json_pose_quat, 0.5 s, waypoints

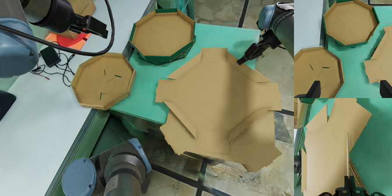R 656 -66 59, -55 61 -56, 48 -32 -82, 2. L 372 362 415, 48 -1 -88, 1 -100 1, 87. Camera 91 13 751, 35 32 -88, 37 -91 -18
{"right": {"position": [0.656, -0.066, 0.059], "rotation": [0.447, -0.801, -0.375, 0.137], "gripper": 0.002}, "left": {"position": [0.372, 0.362, 0.415], "rotation": [0.004, 0.968, 0.006, 0.250], "gripper": 0.087}}

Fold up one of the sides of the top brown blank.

{"right": {"position": [0.641, -0.071, 0.065], "rotation": [0.341, -0.848, -0.401, 0.067], "gripper": 0.000}}
